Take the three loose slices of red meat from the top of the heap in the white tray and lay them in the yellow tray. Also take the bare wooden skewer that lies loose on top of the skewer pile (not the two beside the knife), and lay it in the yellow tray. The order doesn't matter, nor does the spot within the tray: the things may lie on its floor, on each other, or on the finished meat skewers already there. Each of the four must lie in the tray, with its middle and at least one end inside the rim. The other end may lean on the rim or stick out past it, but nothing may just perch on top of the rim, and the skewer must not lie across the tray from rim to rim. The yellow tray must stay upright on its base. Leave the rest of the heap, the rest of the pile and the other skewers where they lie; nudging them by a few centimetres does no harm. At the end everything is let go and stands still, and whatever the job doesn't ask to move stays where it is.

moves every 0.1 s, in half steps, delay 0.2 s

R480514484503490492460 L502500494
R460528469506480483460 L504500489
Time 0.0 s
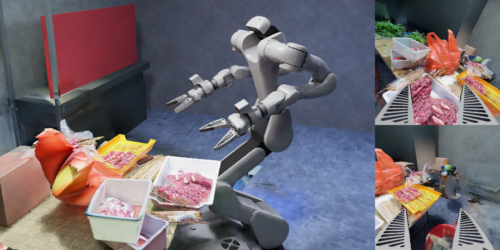C521 R477667756415541468466504594119e633621791 L519662634413538468456470584116e667620705

R456522446507474481460 L508500477e514502467
R460512434508474484460 L510500467e519504454
R470510430509474486468 L512504460
R477508428509474486492 L515504452
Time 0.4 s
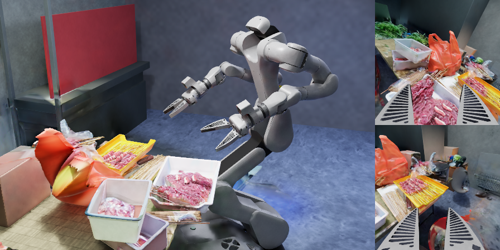C521 R472674750425553459455505589056e617640795 L521662630413537468455469584116e668620702

R486510427512474485500 L517502447e512508455
R491510426512474485500 L519500441e519502443
R492514440519476483500e270484629 L521502437
R499518434523472478500e244460620 L519502435
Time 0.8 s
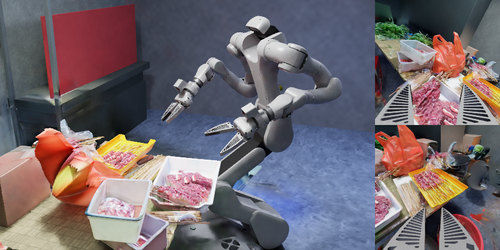C521 R470677734439561450440506580034e587656800 L525662620413538468456469584116e669622695

R503520429530466477500e221444601 L519502437e507504451
R506522425534462476500e205420585 L519502437e510500448
R501522432539462476500e200396564 L519502441
R492526446544464478500e211382533 L515498446
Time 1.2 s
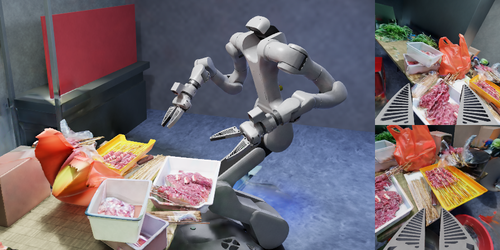C521 R473680720451567444430508571034e564655811 L530662607413538468455470584116e671623686

R478524462547468483500e238380494 L514502456
R460514470544474490500e279390458 L512502462
R456502458536476496500e317396436 L508502473
R462492441529474498500e347406417 L504502482
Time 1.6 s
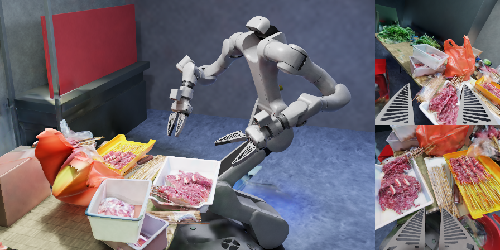C521 R481687705475582448416509554034e527644813 L533662596413537467455470584116e672623679

R468486431523474500500e374416401 L503502492
R473480422518474502500
R488486421516474502500
R505498423518474498500e444442380
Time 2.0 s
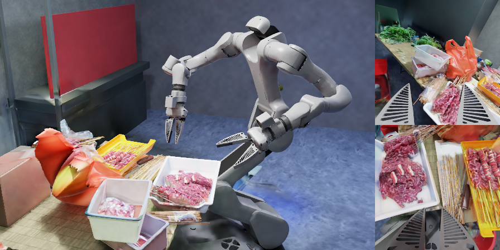C521 R480691695489592462408505539034e502630798 L534662593413538468456470584116e672624677

R511502423520474499500e449422383
R500496423519474501500
R503496422518474502500
R505500423518474502500
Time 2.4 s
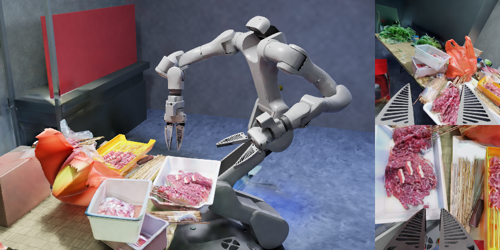C521 R484695682498597475403504522034e491618775 L534662593413538468456470584116e672624677

R509504422520472503500e509404365
R508504424519472505500e534418359
R506502424513480505500
R511504434506488502500
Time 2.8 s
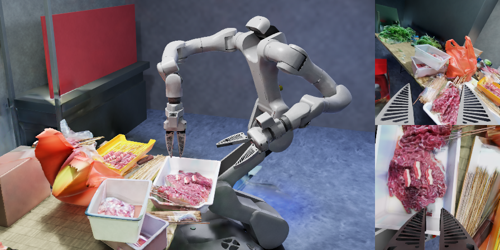C521 R486699670502599490400502504034e490603751 L534662593413538468456470584116e672624677

R512510449504492501500
R506506470e521474465
R503504474e515474476
R498500471
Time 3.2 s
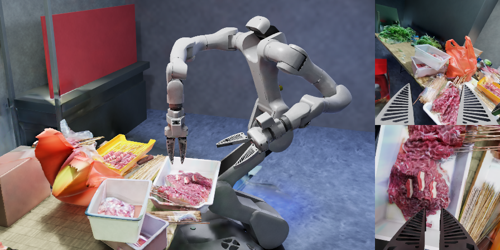C521 R488701660501600496400501496034e498597734 L534662593413538468456470584116e672624677

R501504473
R501508481
R501508485
R504508489e509492488
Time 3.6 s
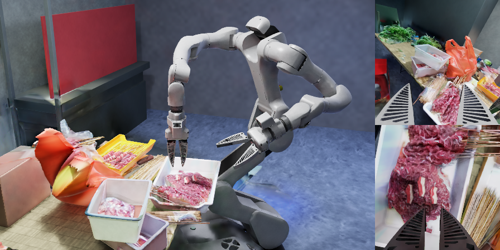C521 R488702656501600495400501496035e501595730 L534662593413538468456470584116e672624677

R502510490e509492488
R500500483
R502502484
R499502491
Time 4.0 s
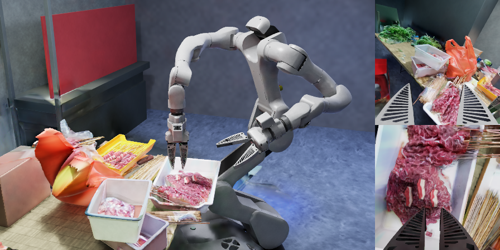C521 R489704654501600496400501496035e503594728 L534662593413538468456470584116e672624677

R499502496
hold
hold
hold
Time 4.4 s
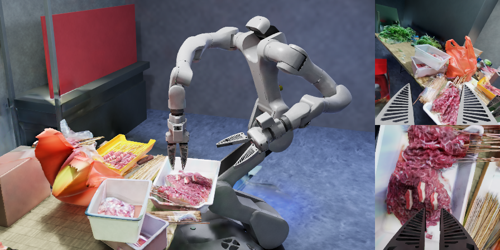C521 R489704652501600495400500496035e505595726 L534662593413538468456470584116e672624677

R498522499
R497540497499498502500
R501540496
R505530498
R503518499
R503512499
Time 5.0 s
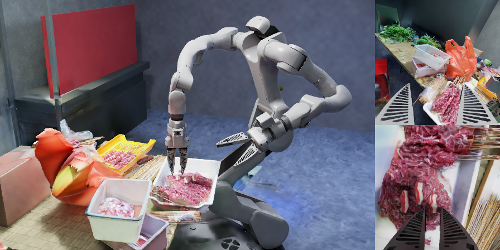C521 R488710652500600495400499495035e506598726 L534662593413538468456470584116e672624677

R501508498
R502506501
R502504501500500500495
R500502500500500500495
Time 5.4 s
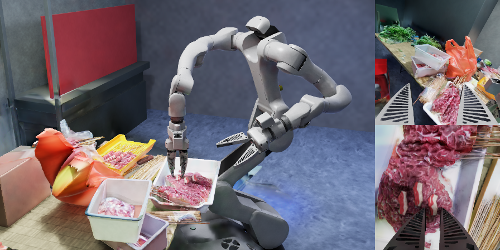C521 R488713652500600495400500495035e508600725 L534662593413538468456470584116e672624677

R501500498500500500495
R500500500500500500495
R500502500500500500495
R500500500500500500495
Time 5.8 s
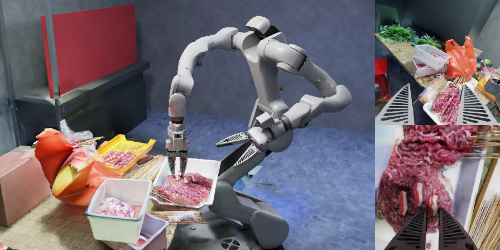C521 R488713652500600495400500495028e508600725 L534662593413538468456470584116e672624677

R500500500500500500495
R500500500500500500495
R500500500500500500495
R500500500500500500509
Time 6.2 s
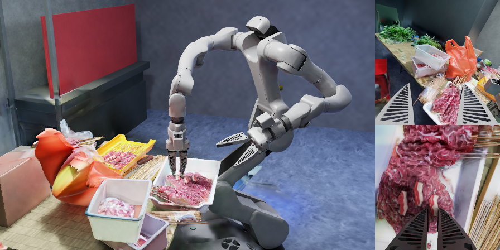C521 R489713652500600495400500495023e508600725 L534662593413538468456470584116e672624677

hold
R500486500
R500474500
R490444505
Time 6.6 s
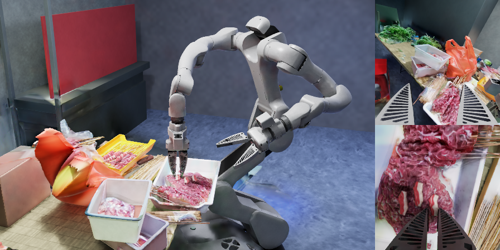C521 R489713652500600495400500495022e507600726 L534662593413538468456470584116e672624677

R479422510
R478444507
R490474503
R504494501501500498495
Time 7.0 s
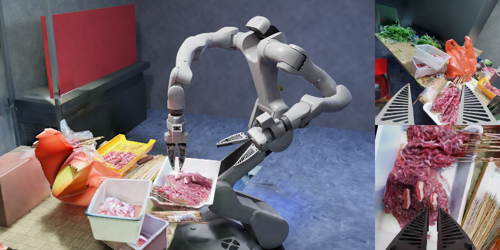C521 R487704653500600495400500495022e504594727 L534662593413538468456470584116e672624677

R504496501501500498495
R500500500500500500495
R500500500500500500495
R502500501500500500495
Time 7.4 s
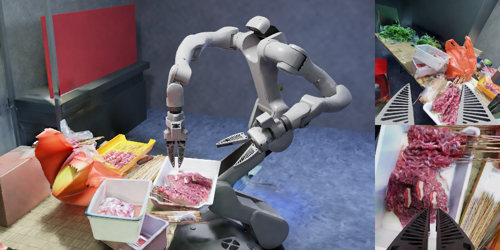C521 R487702653501600495400500495016e504593727 L534662593413538468456470584116e672624677

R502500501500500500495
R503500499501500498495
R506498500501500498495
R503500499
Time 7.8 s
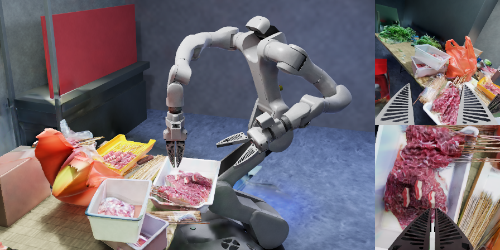C521 R486702653500600495400500495006e503593727 L534662593413538468456470584116e672624677

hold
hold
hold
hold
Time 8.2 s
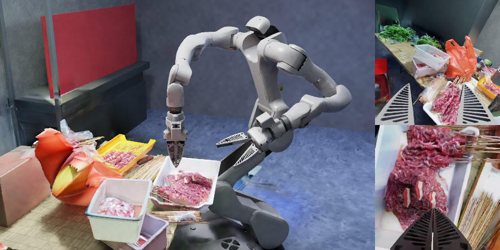C521 R487702653500600495400500495000e504593727 L534662593413538468456470584116e672624677

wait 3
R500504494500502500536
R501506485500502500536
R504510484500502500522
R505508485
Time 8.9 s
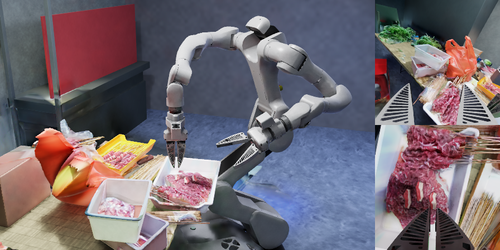C521 R487702652501600495400500496022e505593726 L534662593413538468456470584116e672624677

R503508486
R503508486
R503506486
R503506486500502500500
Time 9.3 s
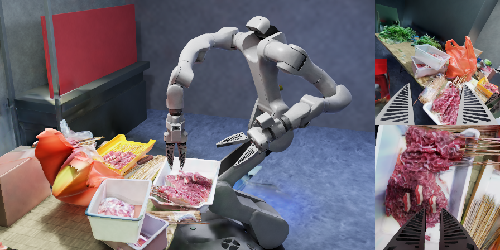C521 R487703650501600496400501497034e509596723 L534662593413538468456470584116e672624677

R506506489
R510510502
R508506503
R504504501
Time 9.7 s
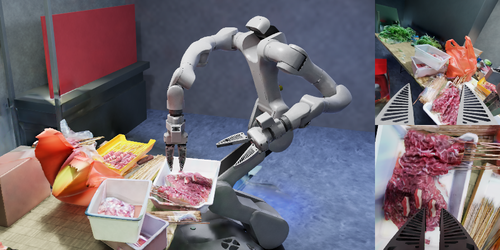C521 R487704647500600495400500497034e513599721 L534662593413538468456470584116e672624677

Re492494504
Re492492504
Re492490504
Re492490504
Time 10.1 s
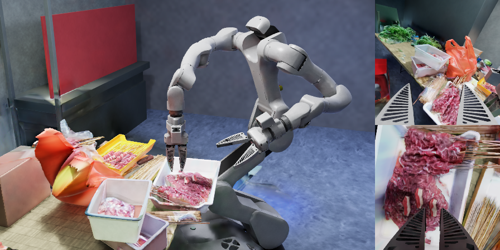C521 R487704648500600496400500497034e514601721 L534662593413538468456470584116e672624677

Re492490504
Re490490503
Re490488503
Re490488503
Re490488503
R501520498500498500500
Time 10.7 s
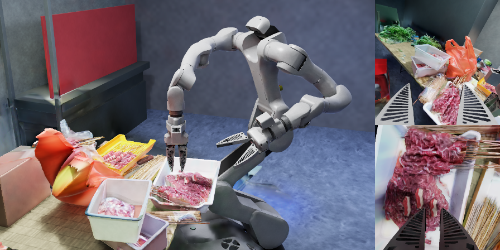C521 R488704648501600495400500497034e514601721 L534662593413538468456470584116e672624677

R501540496
R506542496
R509534499
R508524501
R506518502
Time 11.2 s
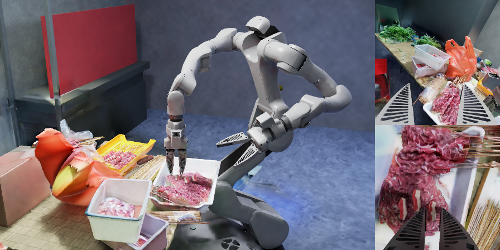C521 R487710647500600495400499496034e516606720 L534662593413538468456470584116e672624677

R504512501
R504508501
R504506501503498499495
R504504501503498499495
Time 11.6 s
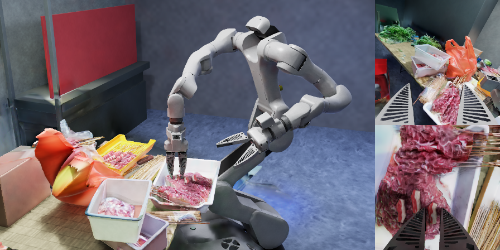C521 R487712647500600494400500496034e519609720 L534662593413538468456470584116e672624677

R504502499501500498495
R504502499501500498495
R504502499501500498495e493494502
R504500499501500498495e493494502
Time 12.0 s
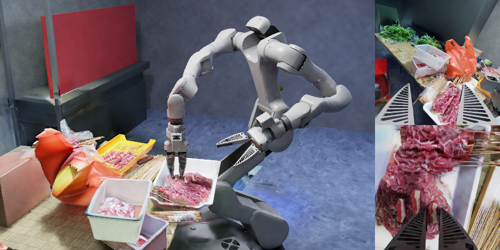C521 R487713647500600495400500496029e520610720 L534662593413538468456470584116e672624677

R503500499501500498495e493494502
R495496496500500500495
R491496497501500503495
R498500499502500501509
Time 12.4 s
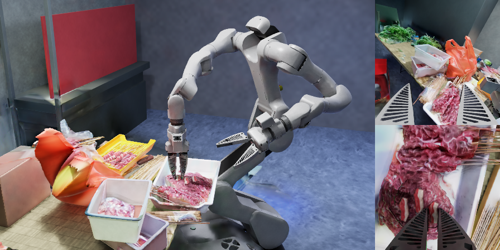C521 R488713648501600495400501496023e520610720 L534662593413538468456470584116e672624677

hold
R500488500e491488501
R500474500e487480500
R478440501
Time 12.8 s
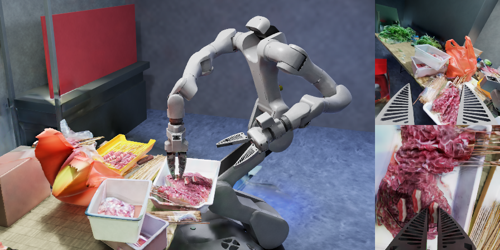C521 R489713648501600495400501496023e519610720 L534662593413538468456470584116e672624677

R471420509
R474442508
R478476503
R490494498
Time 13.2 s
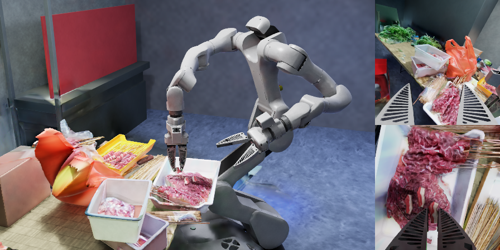C521 R488705648502600496400502495023e514605721 L534662593413538468456470584116e672624677

R492494497
R495494496
R495494496
R494496498
R496498499
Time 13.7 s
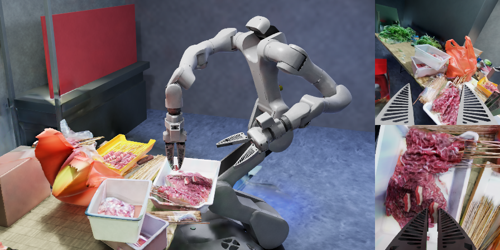C521 R486702649501600496400501496023e513604722 L534662593413538468456470584116e672624677

hold
hold
hold
hold
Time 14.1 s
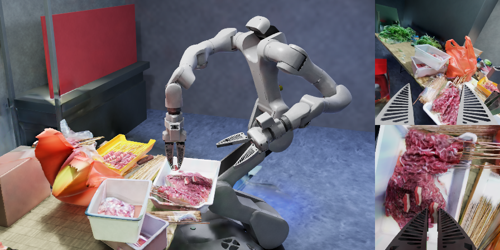C521 R486702649501600495400501496023e512603722 L534662593413538468456470584116e672624677

R476490506496506501500
R451480512493512502500
R436480524493514502500
R439484522491514501500
R437486522491514501500
R436490524492514499500
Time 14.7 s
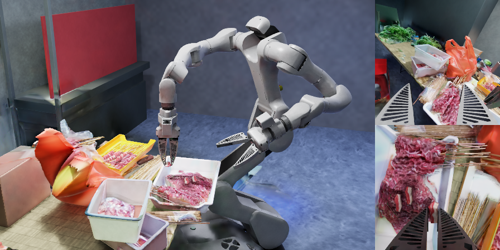C521 R476697650499600490400499503023e506603727 L534662593413538468456470584116e672624677

R439492522492512499500e465488538
R438492518491512501500e466486536
R426486516490514505500
R428488516490514503500
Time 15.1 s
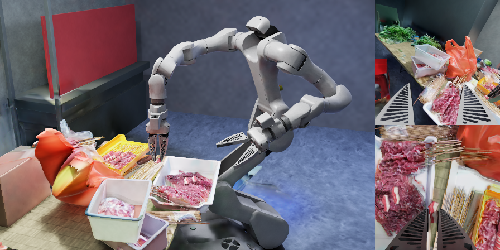C521 R465695654498599485401500512023e499602734 L534662593413538468456470584116e672624677

R434494517491512501500
R436496517491512501500
R432496518490514503500
R430498517489514502500
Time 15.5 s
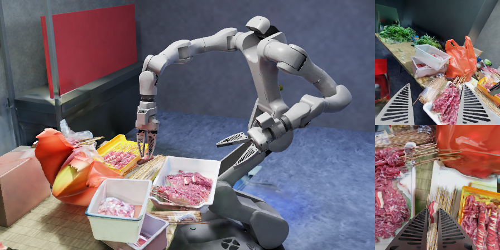C521 R451693657495598479402499521023e495601740 L534662593413538468456470584116e672624677

R433506520491514501500e487496523
R433510520491514501500e490496516
R431502513490514503500
R442506513491512501500
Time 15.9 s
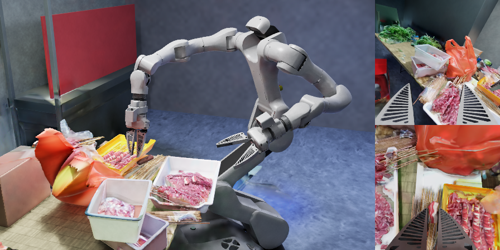C521 R438693661491596474405500530023e493601744 L534662593413538468456470584116e672624677

R460512511494508500500
R472522511
R480524508
R484524503
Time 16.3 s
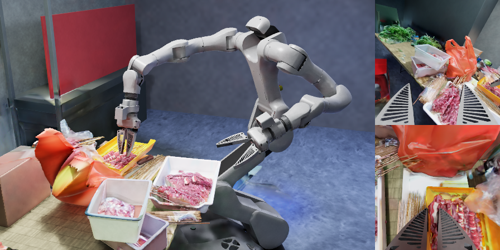C521 R428693663488594469407500537023e492601745 L534662593413538468456470584116e672624677

R489520500498502499500
R494516498e507508492
R497516501
R496506494
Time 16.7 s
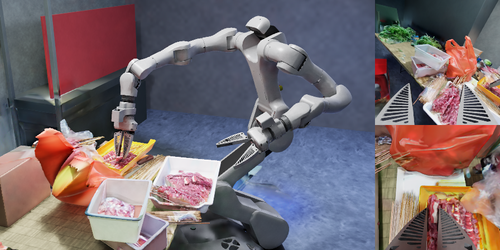C521 R424697665488594469407501537023e495603742 L534662593413538468456470584116e672624677

R499508496
R499514497
R500518500
R503514499500498500514
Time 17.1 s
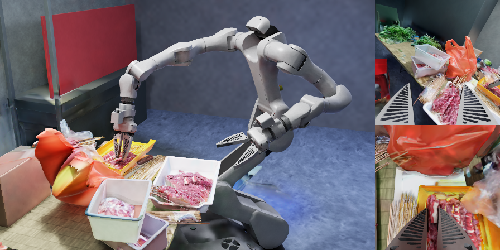C521 R423698665488594468407501538023e496604740 L534662593413538468456470584116e672624677

R502510501502498501510
R501508503502500501505
R501508503
R501508503e495504509
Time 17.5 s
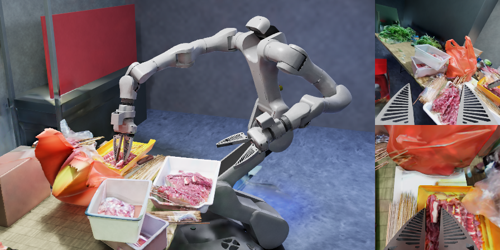C521 R423699664488594468407501537032e498605738 L534662593413538468456470584116e672624677

R501506503e495504509
R492492497
R499496497e495500509
Re492502510
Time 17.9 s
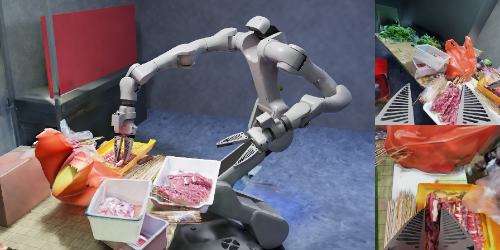C521 R424700665488594469407501538032e498605738 L534662593413538468456470584116e672624677

Re494502511
Re495502509
R499498497e495502509
Re495502509
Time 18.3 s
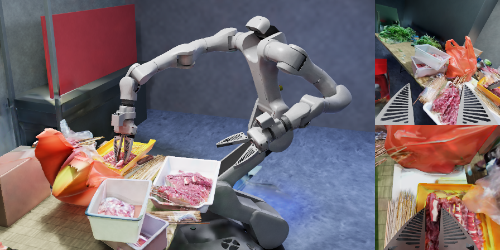C521 R424701665488594469407501538032e498605738 L534662593413538468456470584116e672624677

Re495502509
Re495502509
R514476497502494501500
R528452493506488500500
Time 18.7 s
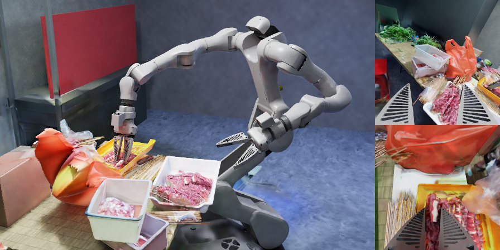C521 R424700665488594469407501538032e498604738 L534662593413538468456470584116e672624677

R542450496508488501500
R553462494506488500500
R564476493507488498500
R565484492509488499500
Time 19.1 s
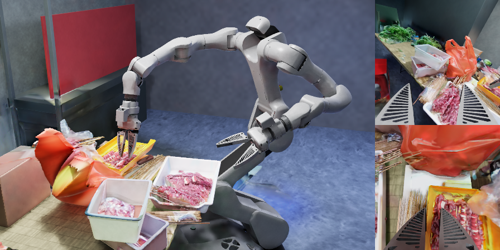C521 R431693662491595471405500530032e493598743 L534662593413538468456470584116e672624677

R568490489509488499500
R571492487509486499500
R573494486508486501500
R572496484508486501500
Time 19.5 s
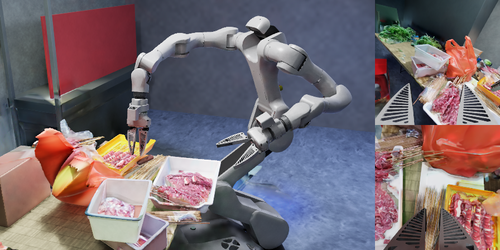C521 R444691660494597476403499522032e491593745 L534662593413538468456470584116e672624677

R573500486509486499500
R572500488509486499500
R573500486507486498500
R573502486507486498500
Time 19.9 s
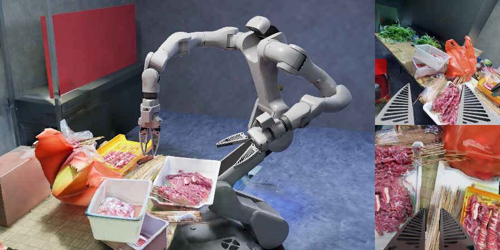C521 R458690657496598481401499513032e492592742 L534662593413538468456470584116e672624677

R573504486508488501500
R574506484508486501500e518482468
R576510485509486499500e520480467
R567502480506486500500
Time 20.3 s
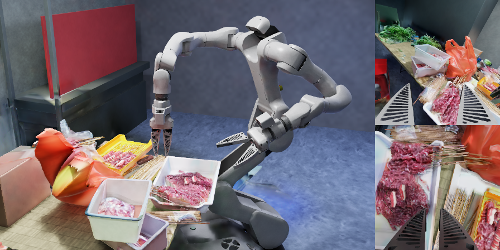C521 R473691655499599486400499504032e495591738 L534662593413538468456470584116e672624677

R571506481506486500500
R572514490509486499500
R570518489509486499500
R568522489508486501500
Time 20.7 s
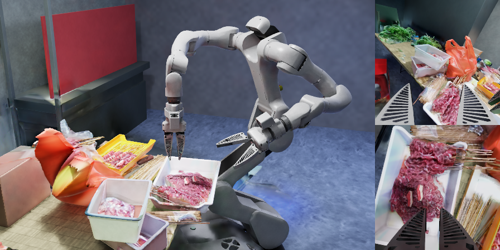C521 R487692651500600490400500495032e499589731 L534662593413538468456470584116e672624677

R543516494506492500500e527494474
R537520497e517498483
R535514487
R538518488
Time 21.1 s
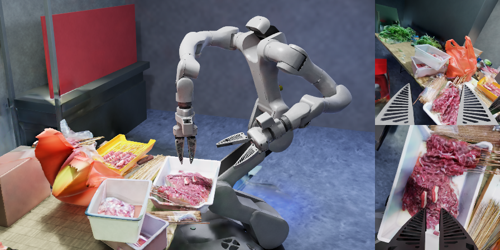C521 R498696650502600495401501488032e505590725 L534662593413538468456470584116e672624677

R529516498
R521520501
R515522501
R516522502e506502496
